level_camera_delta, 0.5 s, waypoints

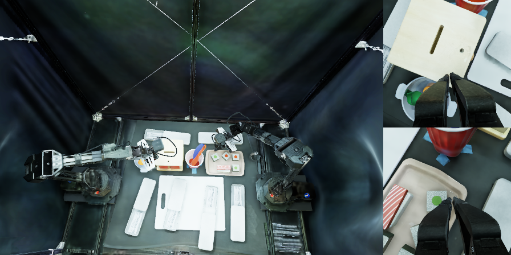R 155 1152 417, -57 77 -30, -49 -1 87, 0. L -155 1061 343, 44 87 22, 42 1 -91, 0. Camera 1234, 2 90 43, 100 -2 0

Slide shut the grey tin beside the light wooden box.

R479498534499500499500 L451522566497508503500
